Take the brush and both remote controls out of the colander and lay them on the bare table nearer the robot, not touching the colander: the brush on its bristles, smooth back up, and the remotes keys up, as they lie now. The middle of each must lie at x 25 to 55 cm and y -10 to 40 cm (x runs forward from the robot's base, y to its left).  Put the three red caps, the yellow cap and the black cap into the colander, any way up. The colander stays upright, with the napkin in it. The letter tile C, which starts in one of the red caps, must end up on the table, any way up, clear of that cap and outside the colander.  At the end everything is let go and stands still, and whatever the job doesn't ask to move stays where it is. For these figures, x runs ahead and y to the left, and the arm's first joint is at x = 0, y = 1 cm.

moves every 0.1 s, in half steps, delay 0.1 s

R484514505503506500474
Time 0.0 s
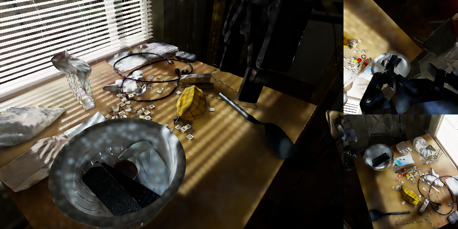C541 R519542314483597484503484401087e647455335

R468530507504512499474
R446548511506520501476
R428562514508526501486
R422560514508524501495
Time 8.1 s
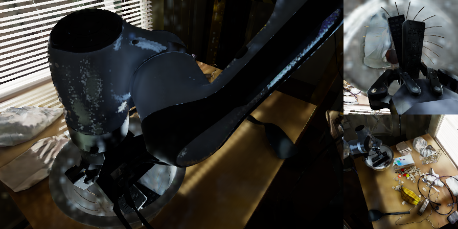C541 R464604327483597520436504424051e580488332

R520454507
R515470506
R511480504
R506480505
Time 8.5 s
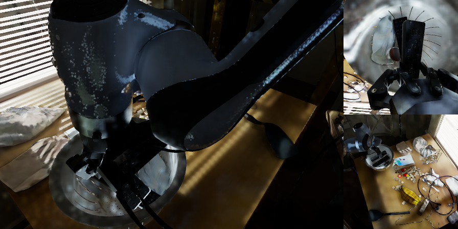C541 R466599328483597520436505424051e583484332

R505478504
R504478505
R502482503
R502490503
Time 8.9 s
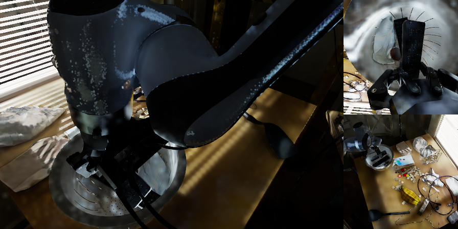C541 R467597328484597520435505424051e584483332

hold
R501504502
R500506500
R497504500
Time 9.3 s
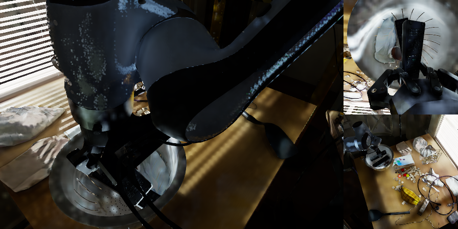C541 R467596329484597520435505424051e584482332

R497502500
R496502501
R496502501
R496502501
R496502501
R496502501
R503482508
R512464516
R533430530498500501490
R555402543
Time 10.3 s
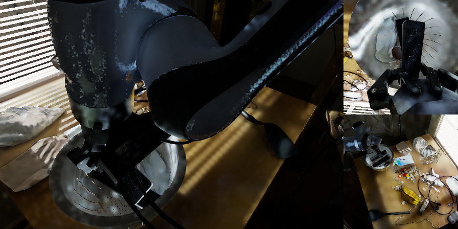C541 R467595330484597520435505424051e586481333

R589394558494500499490
R617394565495500496490
R630426559489498496490
R632456548485498496490
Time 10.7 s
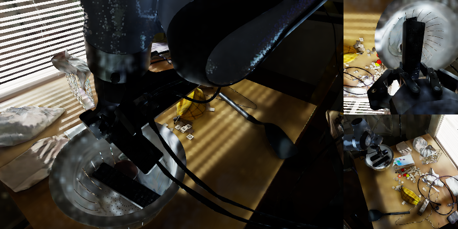C541 R477580340483597517435502424051e597471337

R628480536480498497490
R593494520484498499490
R585508516486498501490
R581518514486496501490
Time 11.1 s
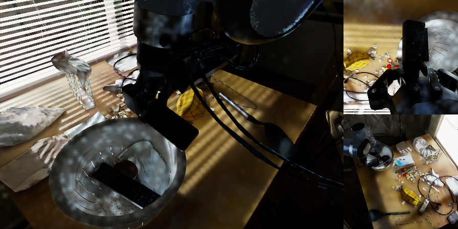C541 R491578345486599510435498424051e608464339

R588528516483496500490
R570520512487498502490
R569524515487498502490
R571528511487498502490
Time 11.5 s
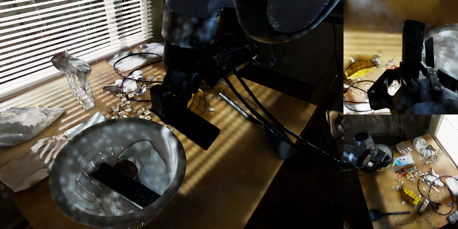C541 R502582348488599502435493424051e614461341

R580536512484498502490
R561526511488498504490
R560532510487498502490
R560538507484498502490
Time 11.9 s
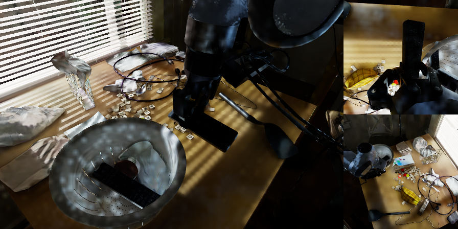C541 R512588351488599494436488424051e617460342

R566550508481498502490
R550538507487498502490
R537550502492498503490
R525562493
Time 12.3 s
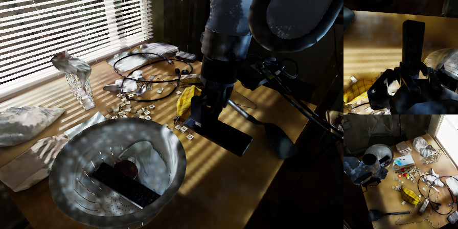C541 R521596352489598484436481425051e618460343

R521578484
R513566488
R494572482
R476574475
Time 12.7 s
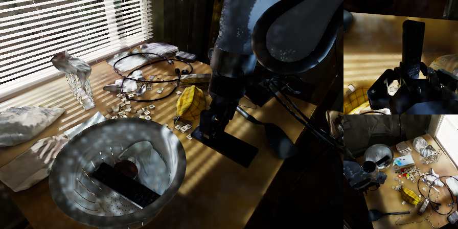C541 R525605350489598483437480425051e615461343

R467574473
R463578471
R461576475
R463560481
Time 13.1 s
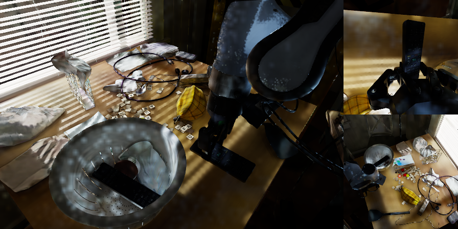C541 R524615347489598484437480425051e606465344

R466554485
R469546489
R470538490
R474534492
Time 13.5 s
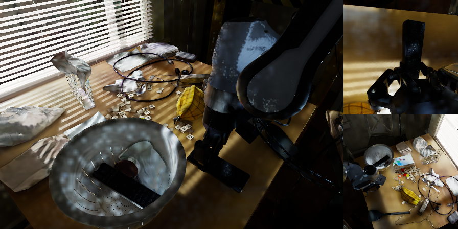C541 R523622345489598484437481425051e600469345

R475530494
R478528494
R478528494
R479524496
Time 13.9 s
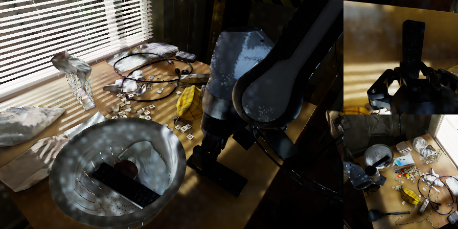C541 R522625345489598484437481425051e597471345

R479522496
R480522497
R480516497
R480512497
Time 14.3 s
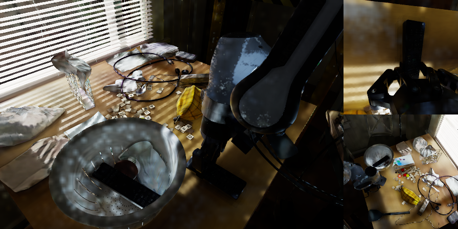C541 R522628345489598484437481425051e595473346

R479508496
R479506496
R479506496500502503514
R485506496500502503514
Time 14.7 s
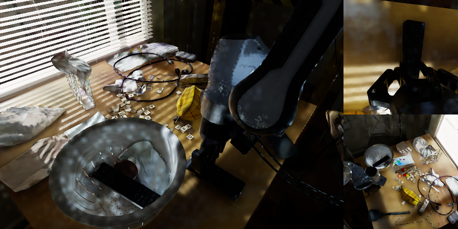C541 R522628345489598484437480425051e594473346

R489506498501500502514
R496504498500500500509
hold
hold
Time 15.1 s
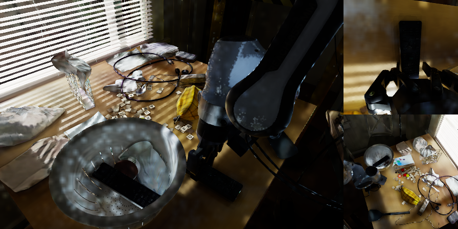C541 R520629344487598484437480425065e593474346

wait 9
R504476502
R505454504
R508422507500500500492
R513396508502500499492
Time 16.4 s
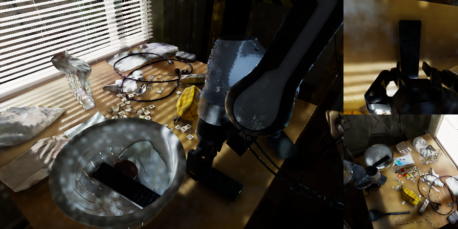C541 R519628345487598484437479425064e595473346

R524368505504498499494
R533350500507496500500
R541338494510494500500
R544332492512494499500
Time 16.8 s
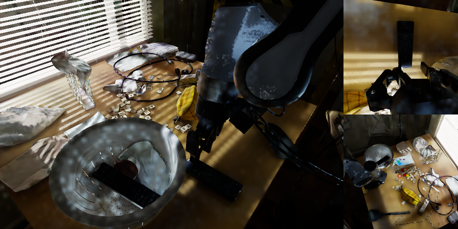C541 R518612347487598486440481423057e605466343

R520342483512492499500
R492354473514492499500
R463396465513492500500
R438434462513494500500
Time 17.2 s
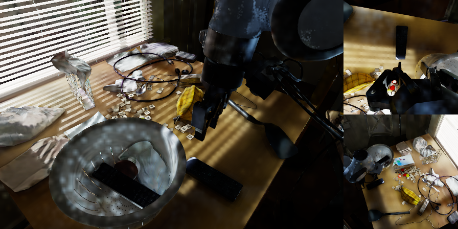C541 R517587344486599492446486417057e621458340

R424464460512494499500
R414490460510494497500
R404506460509496496500
R400516461509496496500
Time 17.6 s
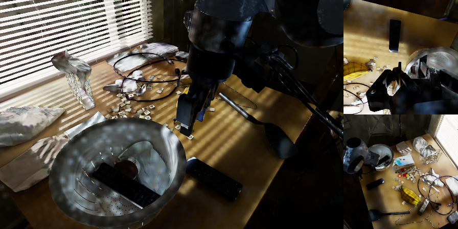C541 R507582338485599497450490414057e619459339

R397526460509496496500
R399532459509496496500
R401536459510494497500
R408546462508496497500
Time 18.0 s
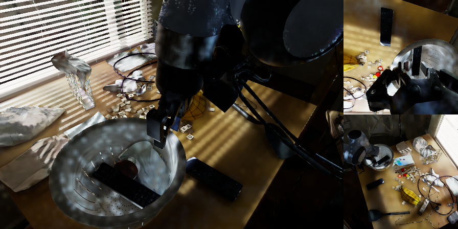C541 R496584333485599500453493412057e609463338

R419552466506500498500
R431552472
R447540480
R458536484
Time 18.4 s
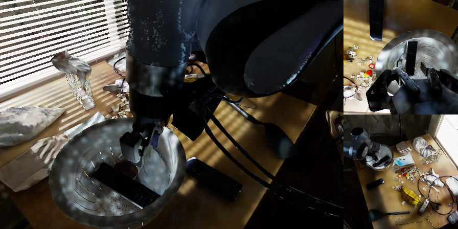C541 R485592328486599501455495411057e598470336

R466530488
R473528491
R476524491
R477522493503502500500
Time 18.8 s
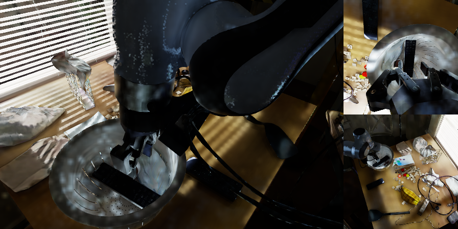C541 R483596326487599502455495411057e594473336

R480516493
R481514494
R481516494
R481518494
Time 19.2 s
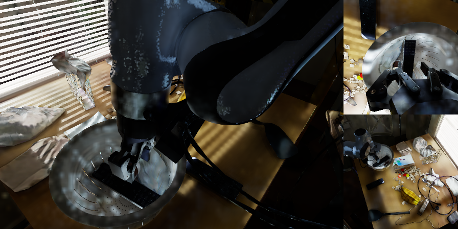C541 R482599325487599502455496411057e592475336

R484514495
R485510496
R486504498
R486502498
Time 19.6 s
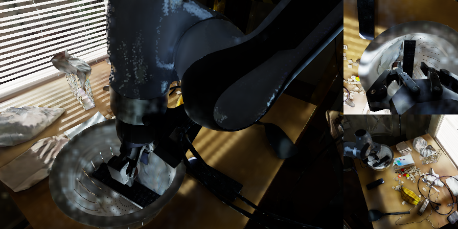C541 R481601325487599501456496411057e590476335

R486500498
R489500498
R492502499
R496502501
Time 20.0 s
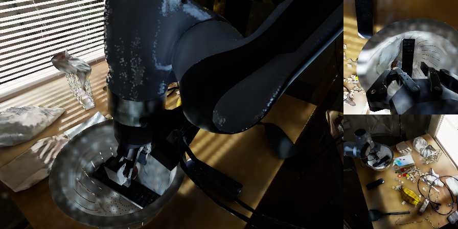C541 R480601325486599502455496411057e590476335

hold
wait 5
R500518500
R498536501
R497556502500502500500
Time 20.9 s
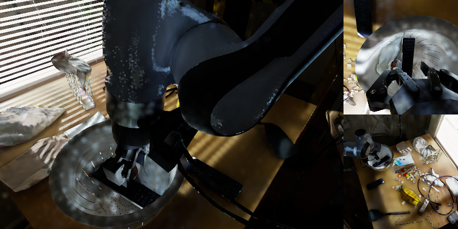C541 R479601325486599503454496411057e589477335

R495570504
R492572503
R490566503
R488556501
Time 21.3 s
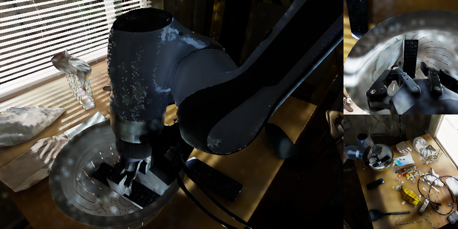C541 R479612325486599503454496411057e585482334

R488546501
R488534501
R491524502
R493514500
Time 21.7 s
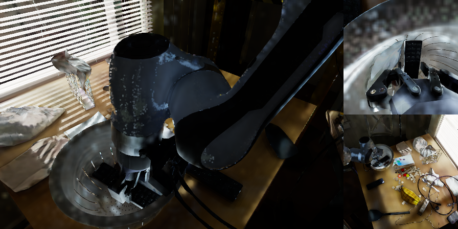C541 R478618325486599503454496411057e582485334

R496506501
R496502501
hold
hold
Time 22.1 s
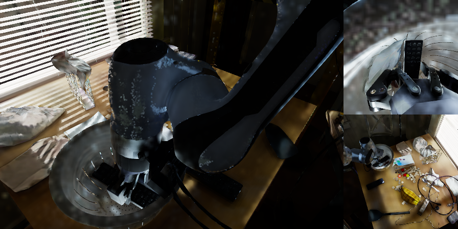C541 R478619326486599503454496412057e581486334

hold
R498500501500502500460
R500500500500502500460
R500500500500500500460
R500500500500500500460
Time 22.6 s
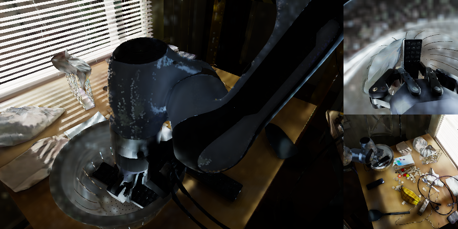C541 R477619326486599503453496412044e581486334

R500502500500500500460
R500502500500500500460
R500502500500500500460
hold
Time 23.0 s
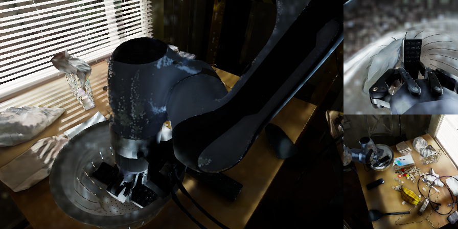C541 R477619326486599503453496412043e581486334

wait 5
R502488499
R502474499
R502458499
R503440498
R506420498
R512404499
R517402500
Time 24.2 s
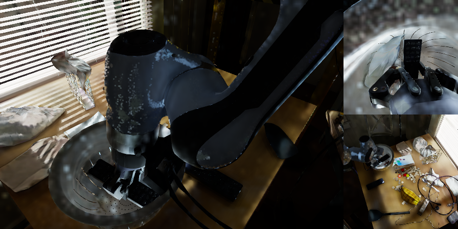C541 R476615325484599503453495412043e582485334

R520406497
R525430496
R525454496
R526472495
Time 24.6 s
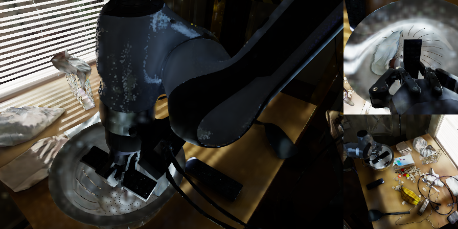C541 R475604326484599504453496412043e586480334

R526482495
R526484495
R526484495
R524482495
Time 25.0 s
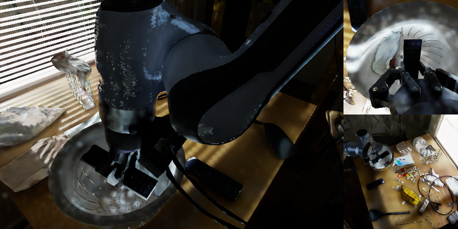C541 R475604326485599504453496412043e587480334

R519484496
R513488498
R507494500
hold
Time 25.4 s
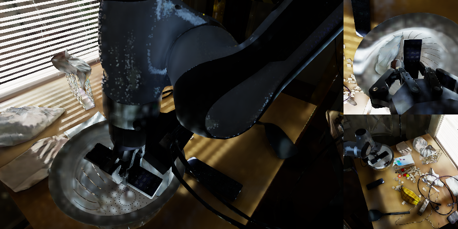C541 R478601325486599504452496412043e589478334

R498504501
R496504501
R494504502
R494504502
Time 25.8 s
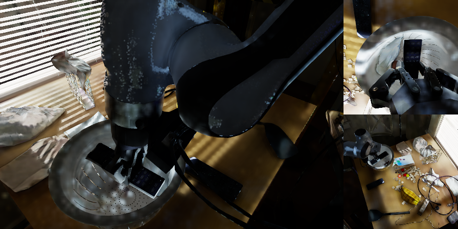C541 R479601325486599503453496412043e589477334

R494504502
R493504500
R493504500
R494504499
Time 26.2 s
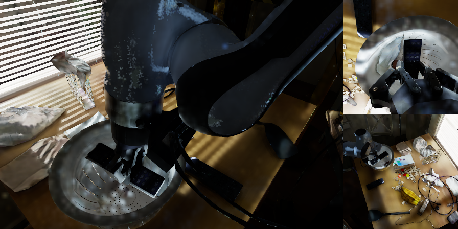C541 R479601325486599503453496412043e589477334

R493504498
R490482503
R486460505
R489422518497504500490
R499388528498506497490
R535378546498510494490
R570380560497512492490
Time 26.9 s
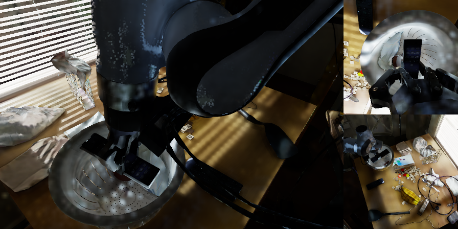C541 R477593328486599502451495413043e592475335

R596416558497512492490
R614454554497512492490
R620482549498510494490
R595494533499508496490
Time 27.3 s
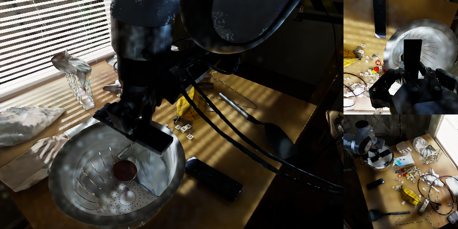C541 R485581336489599501446495416043e601468338

R591502531498506497490
R590504532499508498490
R597510539497508500490
R577504532498506501490
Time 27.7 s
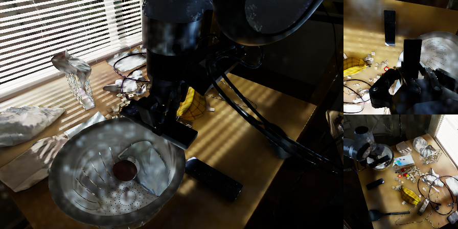C541 R497582341493600500443496418043e608464339

R580504532500506503490
R585504533500508503490
R595508536498508501490
R577504529498506501490
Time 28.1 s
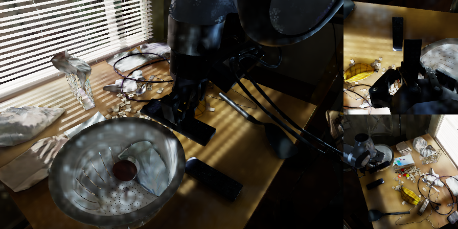C541 R508585345495600499441496420043e614461340

R579506531498506501490
R581512531498508501490
R589518535498510501490
R571512527500508503490
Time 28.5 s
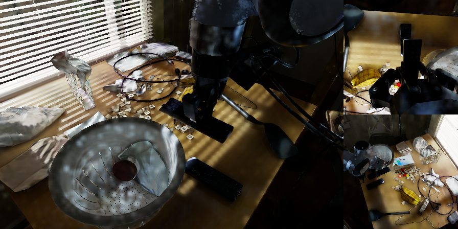C541 R518588350496600498438497422043e620459341

R571520527500506503490
R571528524500506503490
R579540528498508501490
R563530523500506503490
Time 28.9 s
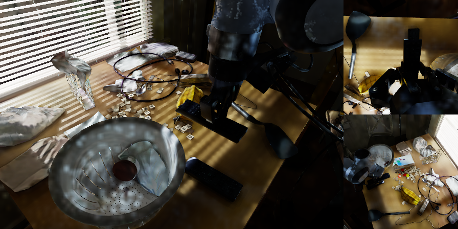C541 R528593354498600498436497424043e624458341

R550542517
R541554511
R539570508
R531588504
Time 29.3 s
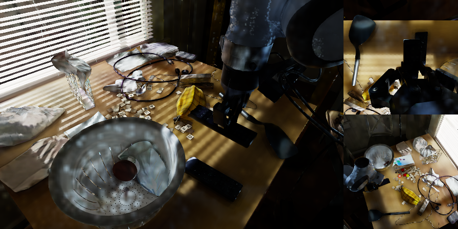C541 R535600356497600498434497425043e623458342

R520598503
R510588503
R503582500
R499572498
